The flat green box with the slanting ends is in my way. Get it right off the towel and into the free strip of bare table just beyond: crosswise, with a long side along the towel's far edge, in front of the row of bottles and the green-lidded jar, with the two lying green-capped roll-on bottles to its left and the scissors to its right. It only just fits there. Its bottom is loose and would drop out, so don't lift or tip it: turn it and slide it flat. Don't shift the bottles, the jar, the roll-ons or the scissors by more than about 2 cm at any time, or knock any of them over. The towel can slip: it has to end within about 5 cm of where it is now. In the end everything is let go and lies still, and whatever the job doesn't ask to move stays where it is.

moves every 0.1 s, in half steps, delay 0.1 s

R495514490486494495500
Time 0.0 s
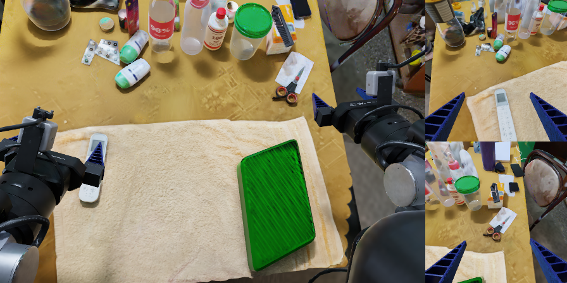C570 R590662334485555582598498518104e605660229 L458665303519556580597502475103e443640185

R492528477473488488500
R491530467471484485500e558478545
R490534455469484487500e567476536
R495536443469486485500
R491532441473486488500
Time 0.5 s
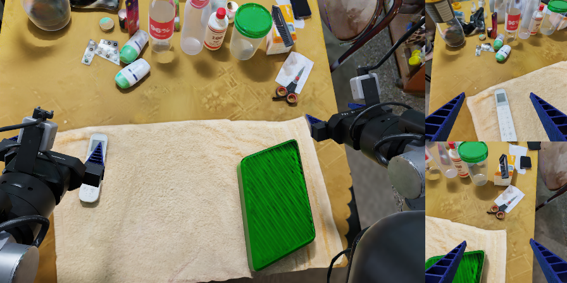C570 R588670325484575565595495530104e614656237 L458665303519556580597502475103e443640185

R493520459483490492500e537484511
R496518457485490493500e575466513
R497522444481488488500
R497522444481488488500
R495522443481490490500e563452519
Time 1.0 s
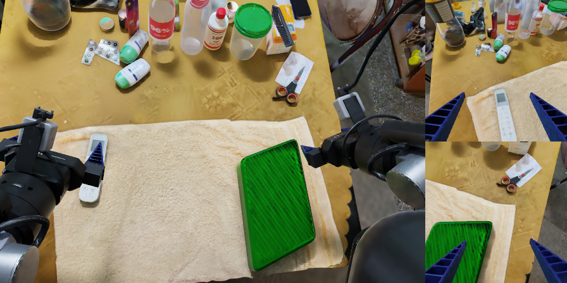C570 R586677310485587547591494541104e627650241 L458665303519556580597502475103e443640185

R495522437481490490500e559450519
R495522437481488490500
R496522435481488490500
R496520431481488490500e530460521
R496520431481488490500e528460523
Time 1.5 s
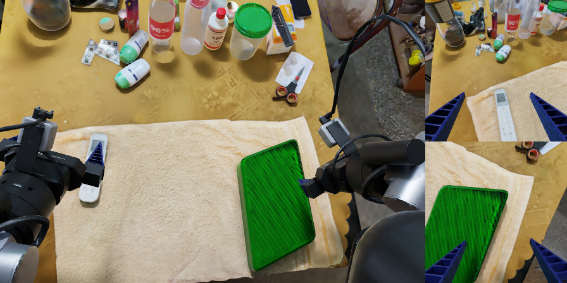C570 R585683293489595528587495550104e638640245 L458665303519556580597502475103e443640185

R497510462488492495500
R497510460488492495500
R497514442485492493500e506478521
R496518429481490490500e508472527
R497510460489492493500
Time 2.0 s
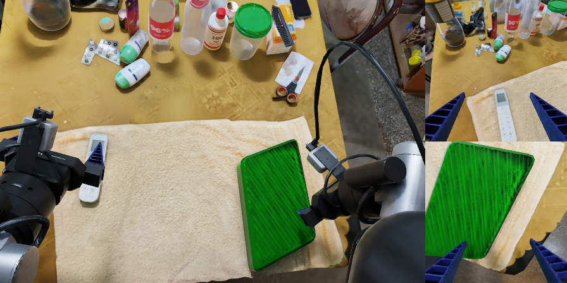C570 R584687278494599513583498556104e642633249 L458665303519556580597502475103e443640185

R498508458486492495500
R497510442483490492500e496484524
R495512439483490492500e496482528
R499508462488492495500
R499506468490494495500
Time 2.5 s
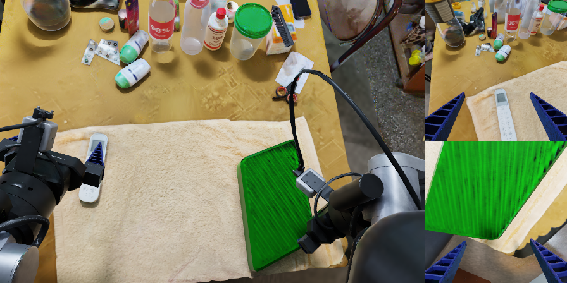C570 R584690265499600499578501563104e641630254 L458665303519556580597502475103e443640185

R499504468490494495500
R498504472490494495500e498476528
R498502478492496495500e499470530
R501502486496498498500
R499502486496498498500
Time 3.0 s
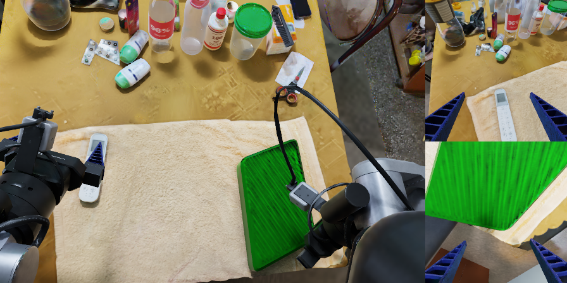C570 R583691257503599491575504566104e640627259 L458665303519556580597502475103e443640185

R499502486496498498500e498478520
R499502488496496500500e500468524
R501500492496496498500
R499502488
R501502494e498476518
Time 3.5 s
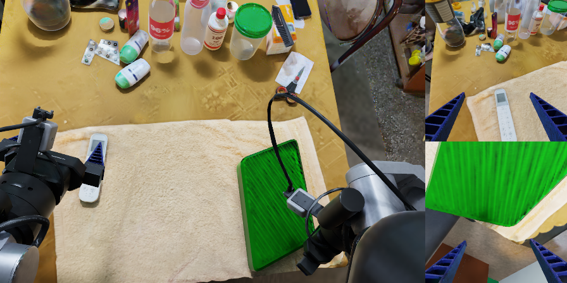C570 R583691254505599487574505567104e640623262 L458665303519556580597502475103e443640185

R500500498e501474516
hold
hold
hold
R500530500
R500560500
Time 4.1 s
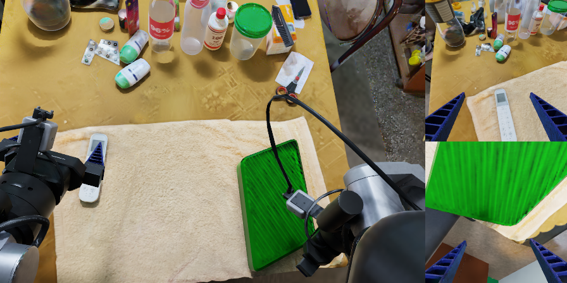C570 R583692254505599487574505567104e639621264 L458665303519556580597502475103e443640185

R503546492
R501540494e493498507
R496552502e491502509
R489538509
R475516510498502500500
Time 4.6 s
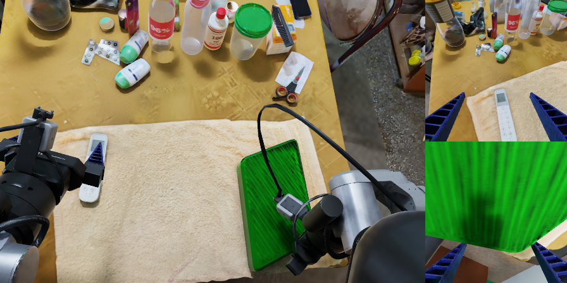C570 R582705254505599487574505567104e638624263 L458665303519556580597502475103e443640185

R465504507498508500500
R464500501500514500500
R458500498500516504500
R456500498500516504500e472504518
R448500500500520504500e466504523
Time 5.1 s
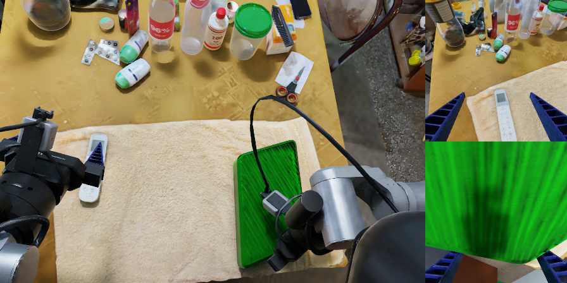C570 R573706254503599485580507559104e631628266 L458665303519556580597502475103e443640185

R442498503502520504500
R435498506502522504500
R431498510502524504500
R430498518502528504500
R432498522502528504500
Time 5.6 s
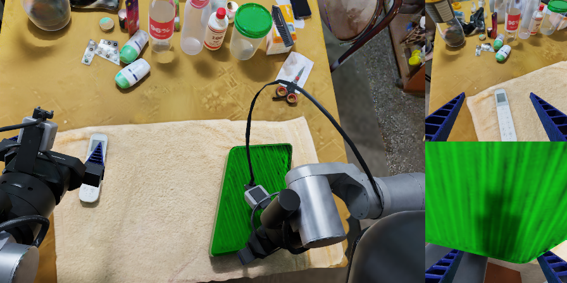C570 R557706255496599486591509540104e621632270 L458665303519556580597502475103e443640185

R433498528502528504500
R433498530502528504500e456502516
R460498521502516502500e475492516
R468498521502512502500
R464500525502518502500
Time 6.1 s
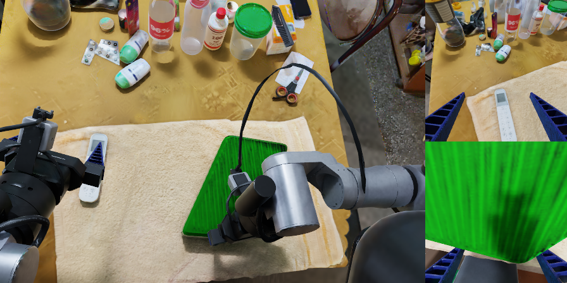C570 R542705260491599488597512520104e612634273 L458665303519556580597502475103e443640185

R460498527504518504500
R479500516502510502500
R483500515500508502500
R480498518502510502500
R480498518502510500500
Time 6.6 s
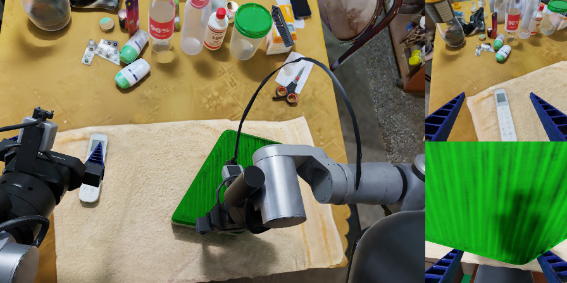C570 R536705264488599490599513509104e608635273 L458665303519556580597502475103e443640185

R485498515502508500500
R489498513502508502500
R491500511500506502500
R489500511500506500500
R489500511500506500500
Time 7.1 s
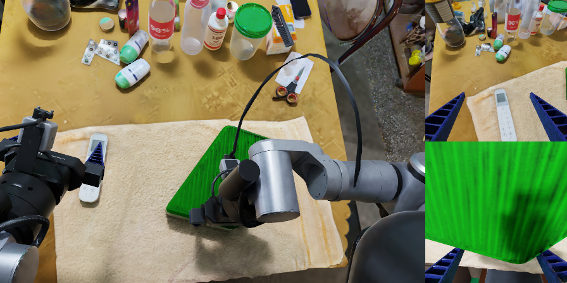C570 R532705267486599492599514503104e605635274 L458665303519556580597502475103e443640185

R491498509
R495500506
R498500504
hold
hold
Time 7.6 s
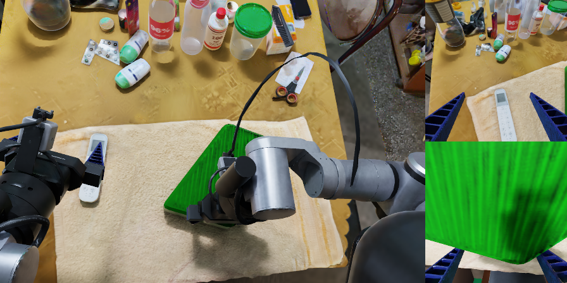C570 R531705268486599492599514501104e604635274 L458665303519556580597502475103e443640185

hold
R484498519502512502500
R469498535504520502500
R464498549504526502500
R463498557504528504500
R466498563504530504500
R470498566504532502500
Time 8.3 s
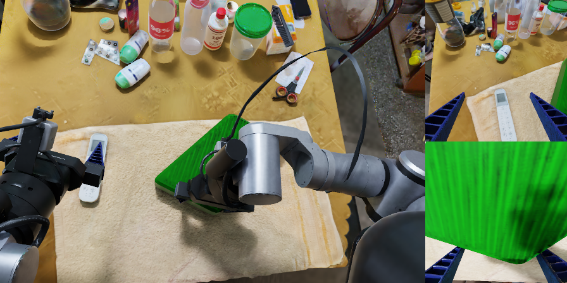C570 R523705279483598498597517481104e599635274 L458665303519556580597502475103e443640185

R478498568504532502500
R484498571504532502500
R490500567502530500500
R494500564500528500500
R499500556500524500500
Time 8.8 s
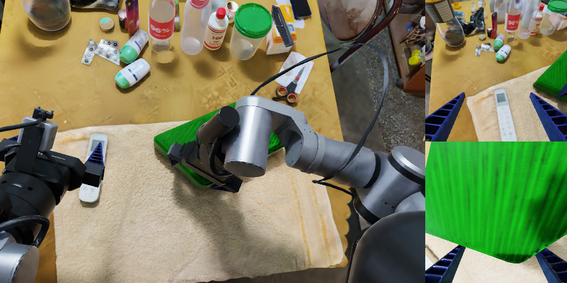C570 R518704296481598505587519455104e594633276 L458665303519556580597502475103e443640185

R504502549500520500500
R515502517502496496500
R525502490507476493500
R530502475507468491500
R530504473507464491500
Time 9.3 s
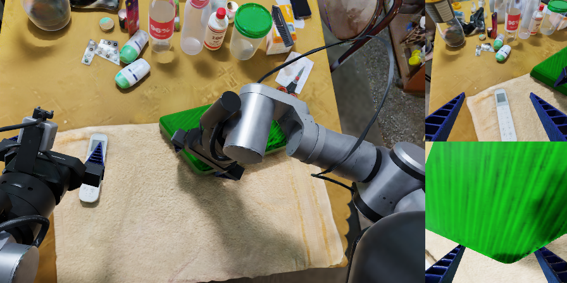C570 R521704302484598508589518457104e594631277 L458665303519556580597502475103e443640185

R534506475507464491500
R536506475507466491500
R538506479507466491500
R540506481507466491500
R543506490507466491500
